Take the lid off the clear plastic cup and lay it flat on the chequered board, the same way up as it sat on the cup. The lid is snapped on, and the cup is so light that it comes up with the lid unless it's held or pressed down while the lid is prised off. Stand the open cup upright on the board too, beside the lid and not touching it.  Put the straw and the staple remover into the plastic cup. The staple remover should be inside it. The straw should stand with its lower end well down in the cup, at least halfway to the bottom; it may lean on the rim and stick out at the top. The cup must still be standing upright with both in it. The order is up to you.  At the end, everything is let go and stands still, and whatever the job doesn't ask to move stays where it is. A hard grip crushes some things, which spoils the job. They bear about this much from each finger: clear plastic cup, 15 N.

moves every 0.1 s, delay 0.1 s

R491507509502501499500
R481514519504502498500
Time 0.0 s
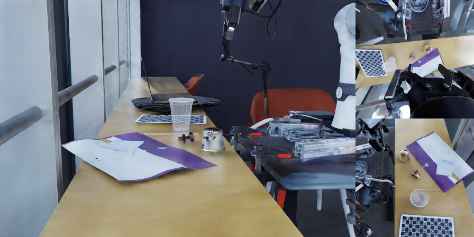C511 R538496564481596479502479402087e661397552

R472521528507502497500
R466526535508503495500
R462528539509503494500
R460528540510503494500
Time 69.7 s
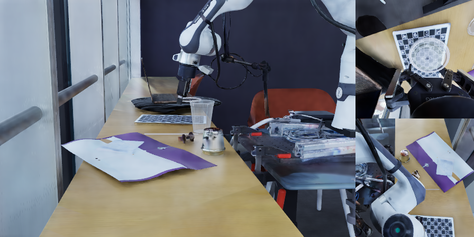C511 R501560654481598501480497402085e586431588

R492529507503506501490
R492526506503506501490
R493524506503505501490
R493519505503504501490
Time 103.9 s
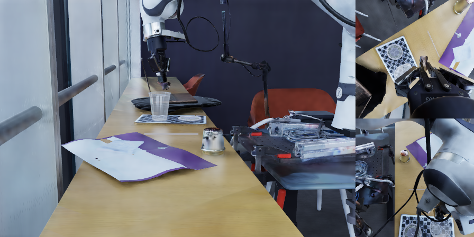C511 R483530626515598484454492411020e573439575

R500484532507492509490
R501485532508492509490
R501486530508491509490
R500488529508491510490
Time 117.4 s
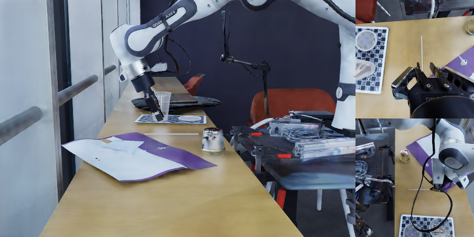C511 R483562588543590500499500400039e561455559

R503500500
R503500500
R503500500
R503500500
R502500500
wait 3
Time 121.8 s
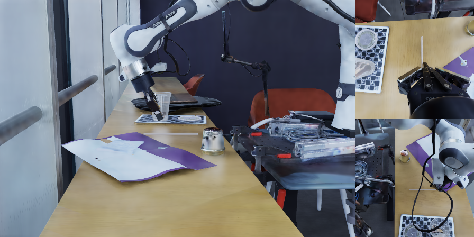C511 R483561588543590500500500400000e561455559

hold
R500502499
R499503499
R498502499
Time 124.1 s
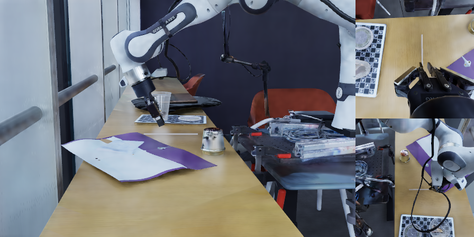C511 R484567588543590500501499400025e561458559

R498514501
R498511501
R499509501
R499509501
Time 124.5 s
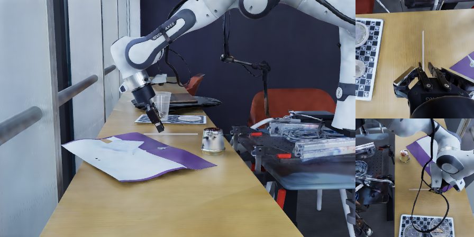C511 R483572588543591500501500400028e560461559

R499508501
R499509501
R499509500
R499508500
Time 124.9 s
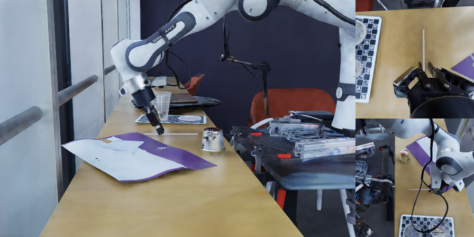C511 R483574588542591500501500400028e560462559

R499506500
R499505500
R500505500
R500505500
R500505500
R500505500
R500505500
R500505500
R500505500500501499472
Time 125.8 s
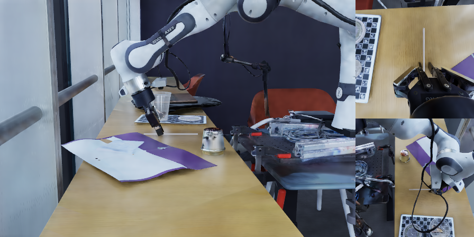C511 R483575588542591500501500400028e560463559

R501505500500501499472
R501505500500501499475
R503505498500501499486
R503505496500500499495
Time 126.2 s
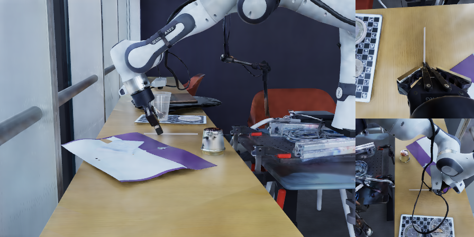C511 R482575589542591500501500400005e560464560

R503505496500500499495
R503505496500500499495
R503505496
R503505496
R503505496
R503505496
R503494496
R503483496
R503464496
R503445496
R504446496
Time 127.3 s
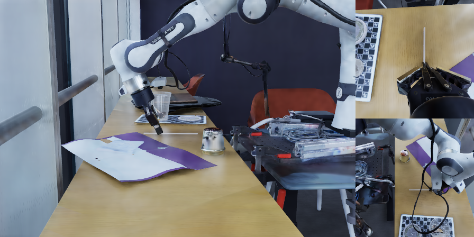C511 R482573589542591500501500400005e560463560

R506455496
R508469496
R511482496
R512487496
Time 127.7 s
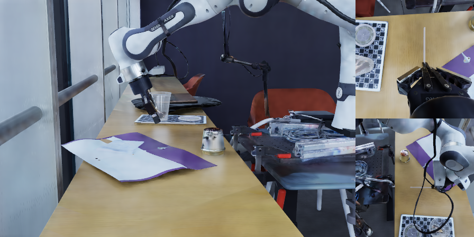C511 R480564589541591500500500400005e561459559

R512487496
R511486496
R510488498
R509492500
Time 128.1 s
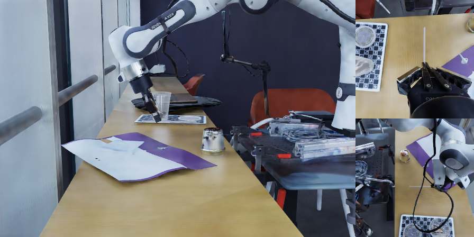C511 R481562588541591499500499400005e561457559

R507498502
R504503503
R502505503
R499504503
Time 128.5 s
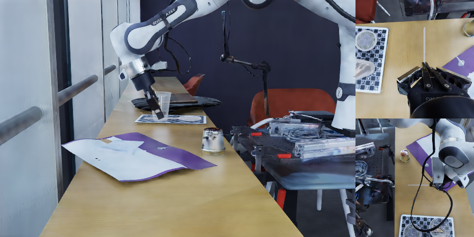C511 R484560588543590499500499400005e562453558

R497503502
R495502502
R495502501
R495502501
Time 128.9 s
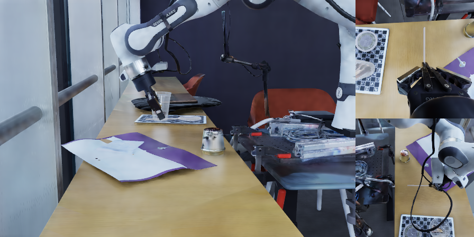C511 R484561588543590500501499400005e562453558

R495502501
R496502501
R496502501
R497502501
R498502501
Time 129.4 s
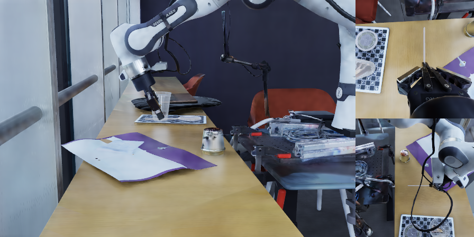C511 R484560588543590500501500400005e562454558

R498502501
R499502501
hold
hold
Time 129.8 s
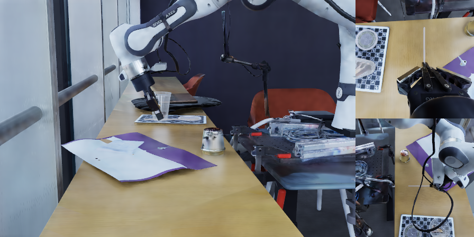C511 R483561588542591500501500400005e561454558

hold
hold
hold
R499481505499500504495
R497463511499500509495
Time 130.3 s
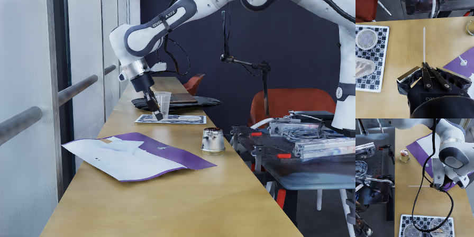C511 R483561589542591501501500400005e562454559

R493450525499500516495
R494441535498500520495
R497439541496500522495
R500441542495500522495
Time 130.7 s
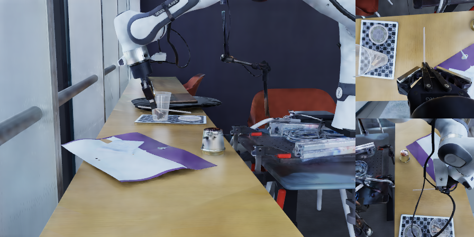C511 R476550598528596503503503400005e565446561

R500446540495500523495
R499449537495499523495
R497451534495499524495
R496451533495499524495
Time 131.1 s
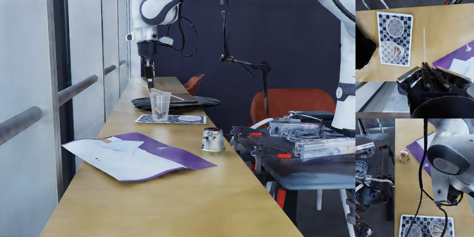C511 R472533616505600503503503400005e573433566

R494451533495499524495
R493450533495499524495
R492450534495498524495
R491449535495498525495
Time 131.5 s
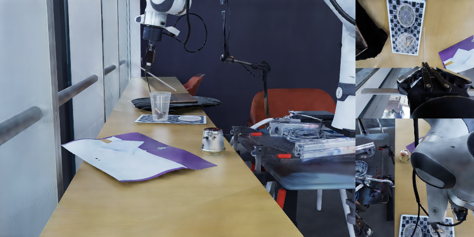C511 R468519631482598501505502400005e580426571

R490454534496498525495
R490458533496499525495
R493475520497499520495
R495490507497499516495
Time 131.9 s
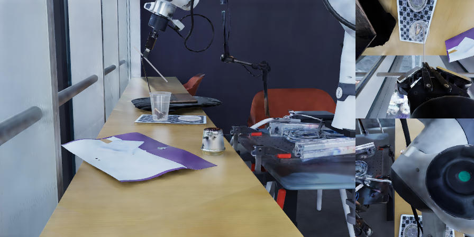C511 R464506645459591498506501400005e585423577

R497500497497499512495
R498506493498499510495
R499507493498500510495
R500507495498500510495
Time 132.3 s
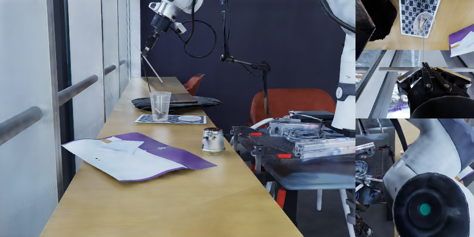C511 R462505648449586497508501400005e587423580

R502505495498501507495
R503503495498501505495
R503500494499501503495
R502499493499501503495
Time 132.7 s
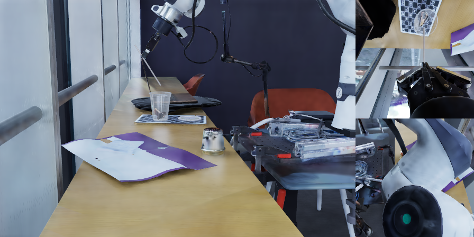C511 R462507649445583496508500400005e588423581

R502499492499501503495
R502499492
R504499493
R505497495
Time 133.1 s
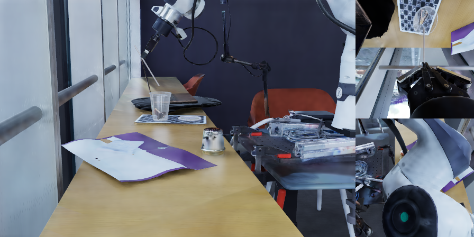C511 R461508648443582496507500400005e588423581

R505496496
R504495498
R502497499
hold
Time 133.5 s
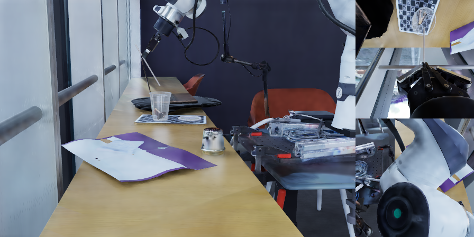C511 R462507647443582496507500400005e589422581

hold
R498502500
R498502501
R498501501
R498501501
R498501501
R498501501
R498501501
R498501501
R498501501
R498501501
R498501501
R498501501
R498501501
R498500501
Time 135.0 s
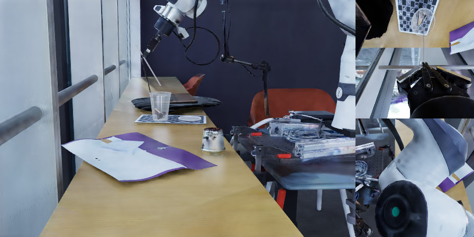C511 R463507647443582496507500400005e590421580

R498500501
R498500501
hold
hold
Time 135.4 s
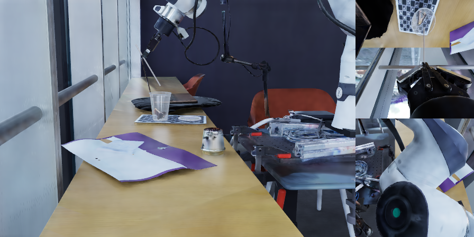C511 R462507647443582496507500400005e590421581

hold
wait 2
R499514500
R498529500
R498532501
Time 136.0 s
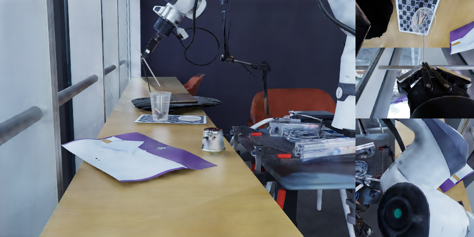C511 R462508647443582495507500400005e589422581

R497540502
R496541502
R496534502
R499530502
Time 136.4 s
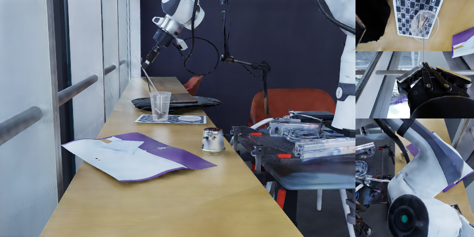C511 R462520647444583495507500400005e586427583

R501525503
R502517503
R505514503
R507511503
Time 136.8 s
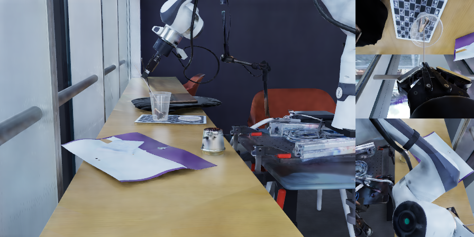C511 R462529647444583496507500400005e584430584

R508510502
R508507501
R508507500
R509507499
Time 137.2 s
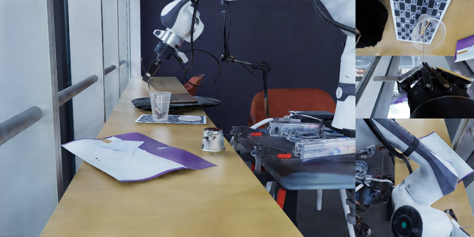C511 R462532648443582496507500400005e584432586

R510507499
R510508498
R511508498
R509506498500500500540
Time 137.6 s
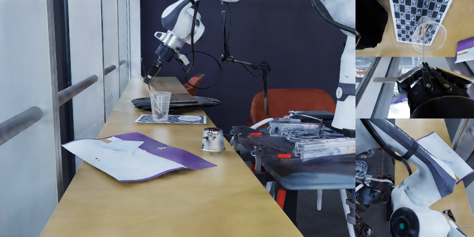C511 R464534648443582496507500400005e584432586

R508503498500500500540
R506501498500500500538
R506500498500500500528
R506500498499500500519
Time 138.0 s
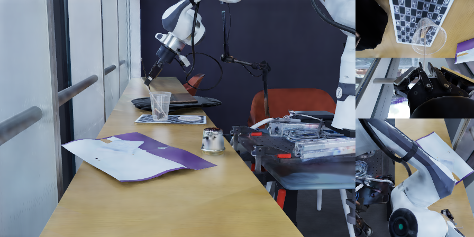C511 R464535648443582496508500400031e584432587

R506500498499500500509
R506499498
R505499499
R503498498
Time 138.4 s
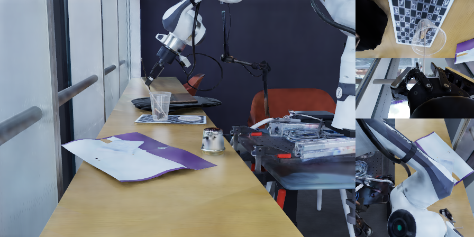C511 R465536648443582495508499400045e585432587

R502497498
R502496498
R502496498
R502497499
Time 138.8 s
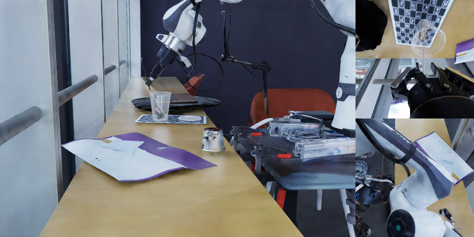C511 R465536648443582495508499400045e585432587

hold
hold
hold
hold
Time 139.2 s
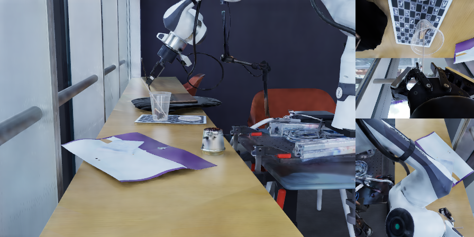C511 R466535647443582495508499400045e586431587

hold
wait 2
R508483501500500500521
R516466502500500500521
R524450502500500500539
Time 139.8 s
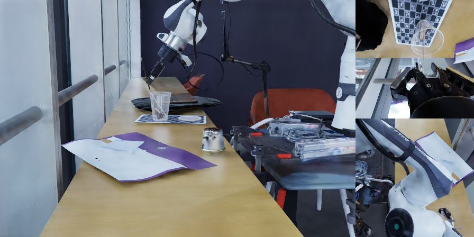C511 R466534648443582495507499400053e586430587

R531441499500500499529
R527455496499500499520
R521474493499500498510
R513492493
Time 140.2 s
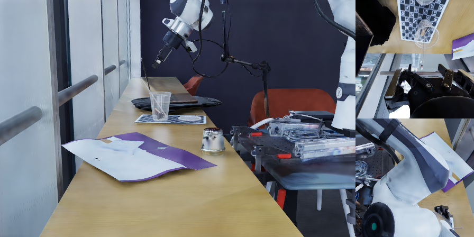C511 R472518650441581497507501400087e592422584

R508503494498500498500
R504506496
R502504497
hold
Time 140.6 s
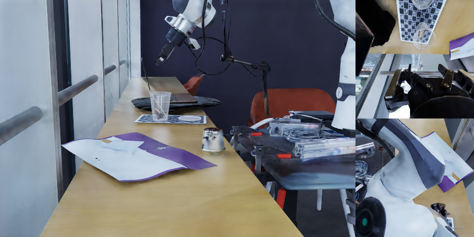C511 R474518648442582496507501400087e594419582

hold
R499498500
R498498501
R498498501
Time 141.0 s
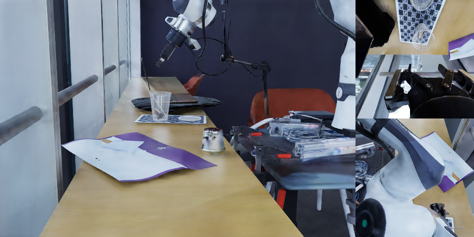C511 R475518648443582495508500400087e594419582

R498498500
R497498500
R498498500
hold
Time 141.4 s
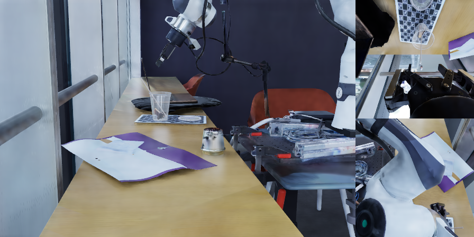C511 R475518648443582495507499400087e594419582

hold
hold
hold
hold
